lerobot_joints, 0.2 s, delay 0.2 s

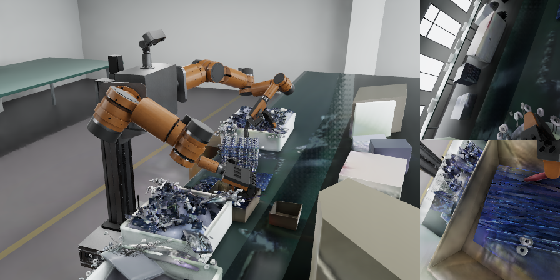R joints -31 77 3 -91 -10 82 105, 430 -109 45, -32 26 -91, -85 35 40, 33, tips -96 -78 145, -93 -110 145, -68 -124 142, -38 -90 42, -19 -109 34. L joints -94 -26 -110 86 -109 -125 -29, 428 511 160, 77 0 -64, -31 -88 -37, 151, tips -95 46 167, -184 208 114, -160 232 110, -37 90 43, -18 109 35. Camera 855 -1678 901, -32 88 -34, 94 34 0
{"right_j1.pos": -30.6, "right_j2.pos": 77.4, "right_j3.pos": 2.6, "right_j4.pos": -90.8, "right_j5.pos": -10.0, "right_j6.pos": 82.2, "right_j7.pos": 104.7, "right_grip.pos": 22, "right_thumb_x.pos": -96.0, "right_thumb_y.pos": -78.2, "right_thumb_z.pos": 144.9, "right_index_x.pos": -93.5, "right_index_y.pos": -110.0, "right_index_z.pos": 144.9, "right_middle_x.pos": -67.7, "right_middle_y.pos": -124.3, "right_middle_z.pos": 142.0, "right_ring_x.pos": -37.6, "right_ring_y.pos": -90.4, "right_ring_z.pos": 41.5, "right_little_x.pos": -18.7, "right_little_y.pos": -108.9, "right_little_z.pos": 34.4, "left_j1.pos": -93.7, "left_j2.pos": -26.2, "left_j3.pos": -110.1, "left_j4.pos": 85.7, "left_j5.pos": -108.5, "left_j6.pos": -125.0, "left_j7.pos": -28.9, "left_grip.pos": 100, "left_thumb_x.pos": -94.8, "left_thumb_y.pos": 46.0, "left_thumb_z.pos": 167.0, "left_index_x.pos": -183.5, "left_index_y.pos": 207.9, "left_index_z.pos": 114.4, "left_middle_x.pos": -159.9, "left_middle_y.pos": 231.9, "left_middle_z.pos": 110.3, "left_ring_x.pos": -36.6, "left_ring_y.pos": 90.3, "left_ring_z.pos": 43.0, "left_little_x.pos": -18.4, "left_little_y.pos": 109.2, "left_little_z.pos": 34.9}

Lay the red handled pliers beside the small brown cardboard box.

{"right_j1.pos": -30.5, "right_j2.pos": 77.6, "right_j3.pos": 2.7, "right_j4.pos": -90.9, "right_j5.pos": -10.0, "right_j6.pos": 82.5, "right_j7.pos": 104.7, "right_grip.pos": 21, "right_thumb_x.pos": -95.2, "right_thumb_y.pos": -78.2, "right_thumb_z.pos": 144.8, "right_index_x.pos": -93.0, "right_index_y.pos": -109.1, "right_index_z.pos": 144.2, "right_middle_x.pos": -67.3, "right_middle_y.pos": -123.7, "right_middle_z.pos": 141.6, "right_ring_x.pos": -37.7, "right_ring_y.pos": -90.4, "right_ring_z.pos": 41.4, "right_little_x.pos": -18.8, "right_little_y.pos": -108.9, "right_little_z.pos": 34.4, "left_j1.pos": -93.7, "left_j2.pos": -26.2, "left_j3.pos": -110.1, "left_j4.pos": 85.7, "left_j5.pos": -108.5, "left_j6.pos": -125.0, "left_j7.pos": -28.9, "left_grip.pos": 100, "left_thumb_x.pos": -94.3, "left_thumb_y.pos": 46.0, "left_thumb_z.pos": 167.0, "left_index_x.pos": -182.9, "left_index_y.pos": 207.4, "left_index_z.pos": 115.2, "left_middle_x.pos": -159.8, "left_middle_y.pos": 231.8, "left_middle_z.pos": 110.4, "left_ring_x.pos": -36.7, "left_ring_y.pos": 90.3, "left_ring_z.pos": 42.9, "left_little_x.pos": -18.6, "left_little_y.pos": 109.3, "left_little_z.pos": 34.6}
